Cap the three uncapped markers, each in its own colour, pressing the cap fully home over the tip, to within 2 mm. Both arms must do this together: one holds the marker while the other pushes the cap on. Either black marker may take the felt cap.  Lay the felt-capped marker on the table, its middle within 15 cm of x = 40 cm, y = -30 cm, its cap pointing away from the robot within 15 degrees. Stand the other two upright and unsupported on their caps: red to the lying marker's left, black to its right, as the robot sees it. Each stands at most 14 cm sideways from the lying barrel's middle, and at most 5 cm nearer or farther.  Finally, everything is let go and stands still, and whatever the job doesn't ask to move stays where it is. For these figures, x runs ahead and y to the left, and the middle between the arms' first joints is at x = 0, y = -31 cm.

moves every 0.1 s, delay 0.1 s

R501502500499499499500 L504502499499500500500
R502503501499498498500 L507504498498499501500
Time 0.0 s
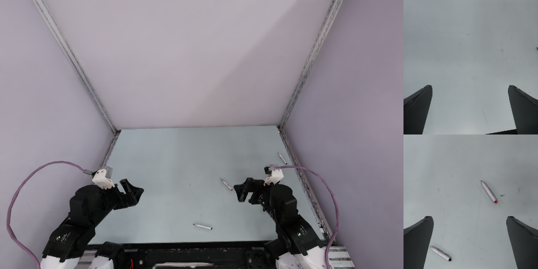C548 R538661326468536588590540516091 L424658321519547586593464499091

R506507503496495496460 L516510494496497502460
R509511504495493493460 L524516492494495503460
R510515504493489490460 L527521490492491504460
R508513503493485489481 L524524492491485505480
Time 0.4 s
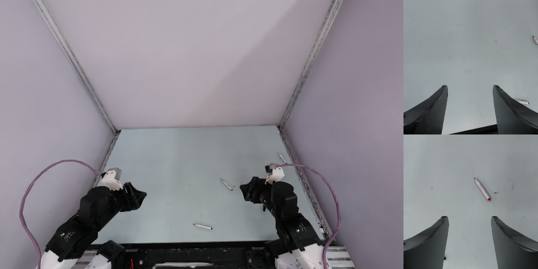C548 R541664327470541586592538514051 L433661318524552582594466494051

R506508502495483489486 L518522495492481505485
R506504503496482489494 L517520496494480504494
R505501503497482489500 L519514497496480503500
R506501504497482489500 L524509496498481502500
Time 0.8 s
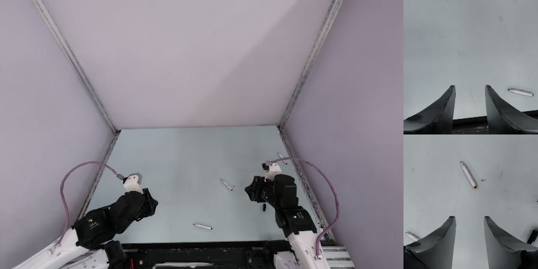C548 R545672329467554577594530519035 L444672313515565575596474503034

R504497503499485492500 L516499500501485499500
R505499503499485492500 L518498500501485499500
R506499503499485492500 L519500499500486499500
R509502505497484490500 L528503496498487501500
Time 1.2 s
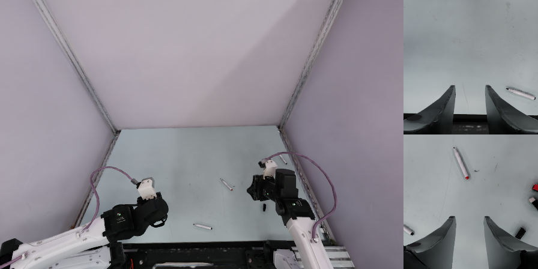C548 R548676329464563568593523528035 L452678311505570571596478515034

R506498505499487493500 L523502497499490501500
R506501505498487492500 L521505496498490501500
R507501504498486492500 L522502495498490500500
R510501506498485491500 L532504493497490501500
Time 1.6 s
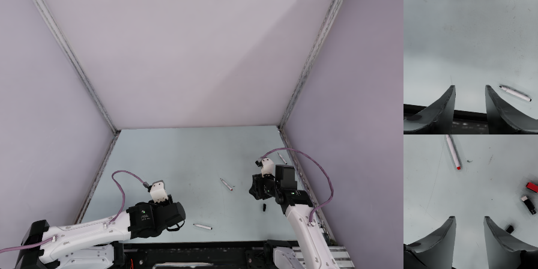C548 R551680331463571560592519535035 L460684309498575566596484522034

R508498506499488493500 L525503495498493502500
R508501505498488493500 L523506493497493502500
R509501504498487492500 L524506491495492502500
R512503507496486491500 L533510488493492502500
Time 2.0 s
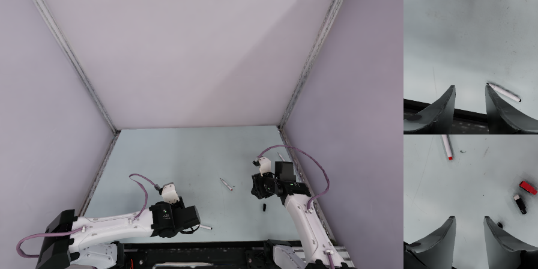C548 R554684332463577552589514543035 L470688307492577563595487529034

R510501506497489493500 L525508489494494502500
R512502505497489492500 L523509488494494503500
R513503504497489491500 L523508487493494503500
R516505506495488489500 L532511486492493504500
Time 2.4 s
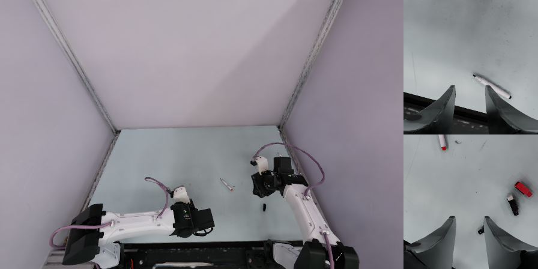C548 R557687333464583543585510552035 L481693305487581556593491535034

R520511507493485487500 L534516483491493505500
R523514507491483485500 L532516482490493506500
R518509505494486488500 L519508486493495505500
R520509505493486487500 L512503488494496505500
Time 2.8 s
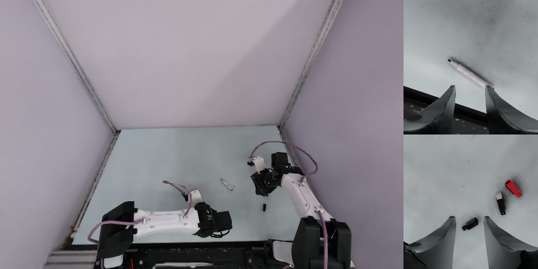C548 R561693335468589532579506560035 L492700302482585549591496540034

R520509505493485487500 L504500489496496505500
R517506506494487489500 L503496492497497504500
R516508505493487489500 L499499493498498504500
R514506503493488490500 L494500494499499504500
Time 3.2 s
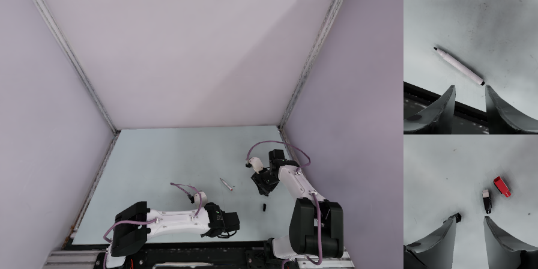C548 R566698337476595521572503569035 L497703300480587545590498544034

R514504504494488490500 L494500496500499504500
R512504504494489492500 L494499496500500504500
R510503502495490493500 L494499497500500504500
R508501502495491494500 L494498497500500504500
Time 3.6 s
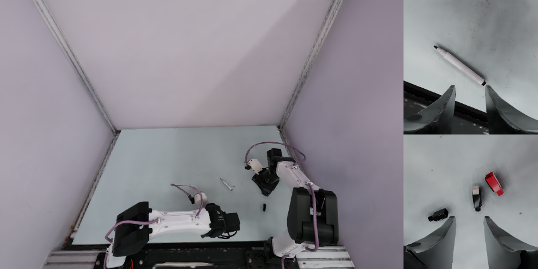C548 R570701338483598514567501575035 L497704300479587544590499544034

R505501502497493495500 L494497497500500504500
R502502502498494497500 L494497497500500503500
R501502502498495498500 L494496497500500503500
R500501502499495499500 L495496497500500503500
